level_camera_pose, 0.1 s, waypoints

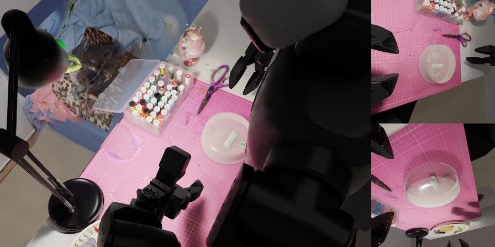R 155 887 640, -50 61 -61, -55 -77 -31, 92. L 11 828 338, 38 71 60, 84 0 -54, 35. Camera 964, 0 86 51, 100 0 0
R539722410450561439445423469092 L503707334538571560584500446035

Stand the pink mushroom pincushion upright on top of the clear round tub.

R537723417439557445434425495092 L503707334538571560584500446037
